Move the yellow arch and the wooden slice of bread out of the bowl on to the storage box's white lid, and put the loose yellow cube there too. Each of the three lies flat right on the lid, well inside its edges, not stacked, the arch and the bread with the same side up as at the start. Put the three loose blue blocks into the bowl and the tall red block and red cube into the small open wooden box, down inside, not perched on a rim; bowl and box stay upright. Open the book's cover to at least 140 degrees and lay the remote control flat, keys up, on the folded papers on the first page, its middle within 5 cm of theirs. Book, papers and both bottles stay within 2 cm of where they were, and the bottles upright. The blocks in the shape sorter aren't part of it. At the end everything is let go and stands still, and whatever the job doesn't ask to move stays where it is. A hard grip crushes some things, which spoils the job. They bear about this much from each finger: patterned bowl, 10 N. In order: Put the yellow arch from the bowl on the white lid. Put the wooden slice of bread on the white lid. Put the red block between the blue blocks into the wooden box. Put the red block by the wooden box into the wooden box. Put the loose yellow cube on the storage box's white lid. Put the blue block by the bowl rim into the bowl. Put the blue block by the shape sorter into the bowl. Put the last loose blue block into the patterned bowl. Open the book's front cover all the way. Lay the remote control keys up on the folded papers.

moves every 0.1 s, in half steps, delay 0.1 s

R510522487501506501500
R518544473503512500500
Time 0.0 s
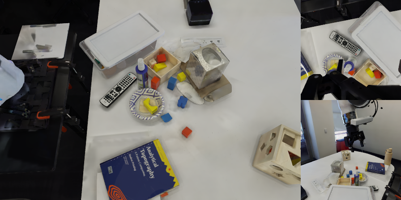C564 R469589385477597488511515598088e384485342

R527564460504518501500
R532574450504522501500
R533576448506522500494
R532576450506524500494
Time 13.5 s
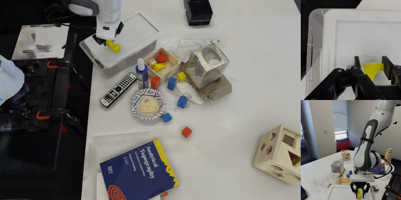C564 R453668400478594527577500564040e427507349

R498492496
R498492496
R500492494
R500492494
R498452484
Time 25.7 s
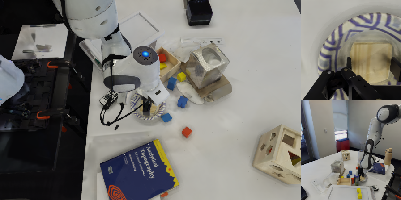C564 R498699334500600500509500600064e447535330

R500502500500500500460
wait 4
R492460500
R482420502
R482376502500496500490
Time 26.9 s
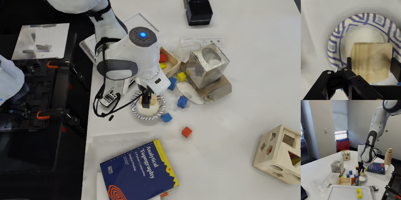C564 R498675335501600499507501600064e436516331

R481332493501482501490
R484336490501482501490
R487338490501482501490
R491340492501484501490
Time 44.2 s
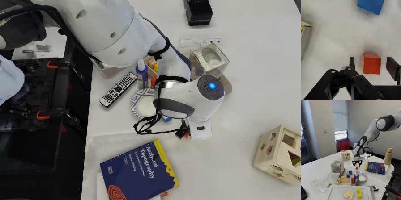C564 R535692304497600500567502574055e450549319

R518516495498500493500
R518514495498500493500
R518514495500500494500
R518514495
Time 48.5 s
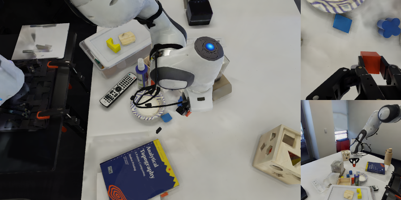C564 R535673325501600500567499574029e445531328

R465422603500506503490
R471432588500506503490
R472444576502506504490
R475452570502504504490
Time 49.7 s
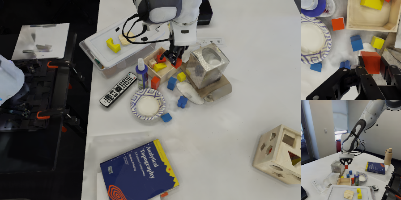C564 R524656366501600500570499572029e436517346

R504558573
R514568569500504500490
R524558550
R531560540
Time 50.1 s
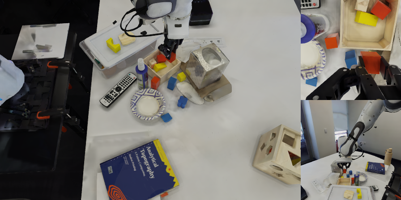C564 R521663376499600500570501571029e437519350

R535556533
R536554529
R534548525
R529544519
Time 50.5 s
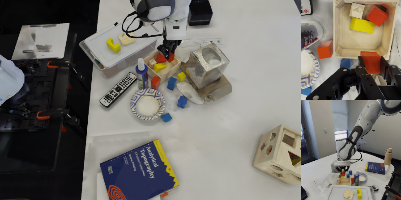C564 R521668380499600500571501571029e439524353

R526540514
R523536511
R523534508
R520534508
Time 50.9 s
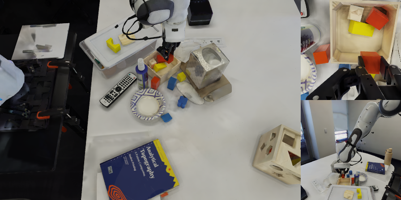C564 R520672381499600500571500571029e440526354

R519532507
R519530507
R521526507
R523520505
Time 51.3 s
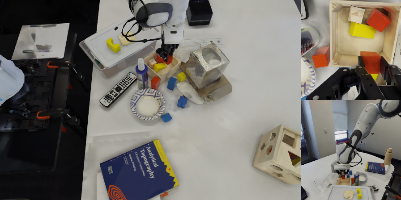C564 R519674381499600500571500571029e441527354

R523518505
R524516504
R524516504
R523514505
R518512504
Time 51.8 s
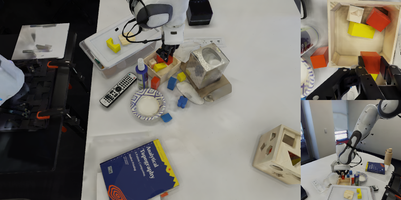C564 R521675381500600500571500570029e442529355

R511508503
R504504501
hold
R499496499
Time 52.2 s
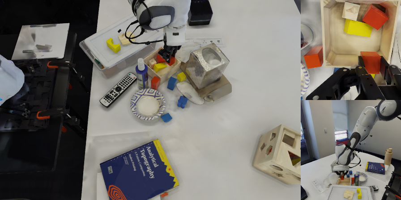C564 R523677382501600500571500570029e442531355

R499496499
R496496499
R496496499
R496496499
R496496499
R496496499
R496496499
R496496499
R496496499
R496496499
R496496499
R496496499
R496496499
R496496499
R496498499
R493498499
R496500499
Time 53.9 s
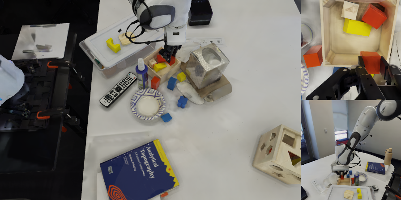C564 R523676382501600500571500570029e442531355

hold
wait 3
R507516507500504500490
R516534515500508500490
R516550515500506500490
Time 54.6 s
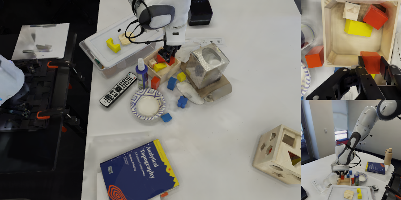C564 R522677382500600500572500569029e443531355

R517566517
R520576514
R523582511
R524576509
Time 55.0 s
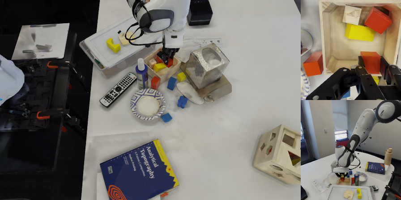C564 R521683382498600499573502569029e444535356

R524572509501502493490
R519560507501502493490
R511550505501502493490
R513538507501502493490
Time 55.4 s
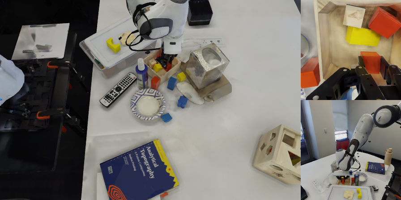C564 R520690382498600499573502568029e446540357

R516528507501502493490
R519520507501502493514
R520518505501502493510
R519518507501500493510
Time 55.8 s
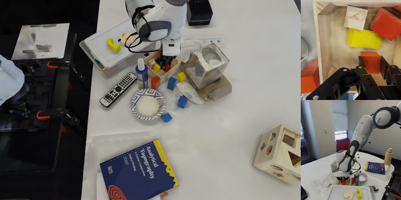C564 R519691382498600499573502568035e446541357

R519518507503500494500
R516518507
R513516504
R510510504
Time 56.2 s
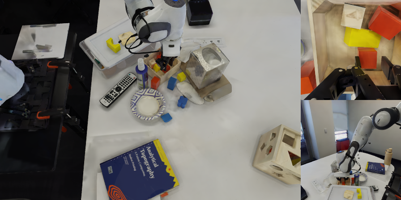C564 R521693383500600500573500568039e446542357

R506504503
R503500503
hold
hold
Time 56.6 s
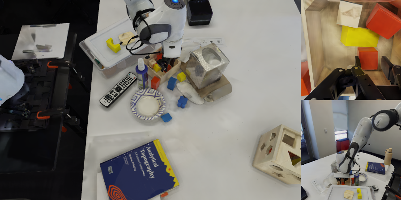C564 R522694383501600500573499568039e447544358

hold
hold
R489458497
R480418495
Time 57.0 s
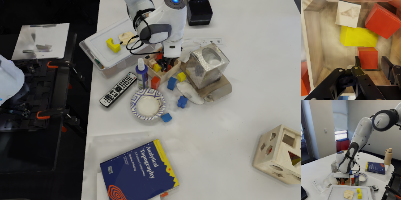C564 R522694383501600500574499568039e446542357

R479394491500492503500
R473382485499484504500
R467402479499470510500
R466426475497458514500
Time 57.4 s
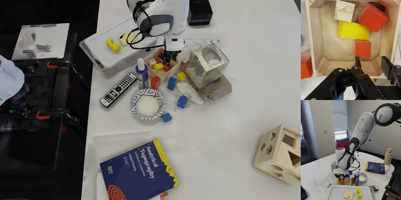C564 R524681384502600501570498572039e444536356

R461448471499450516500
R463462470499446516500
R463468467499446516506
R463468467499444516506
